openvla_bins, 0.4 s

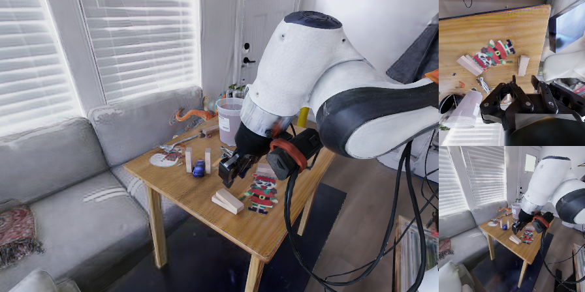R 35 73 528, -25 69 68, -69 37 -62, 46. Camera 433, 1 -85 -53

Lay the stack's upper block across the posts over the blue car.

127 137 131 122 137 128 135
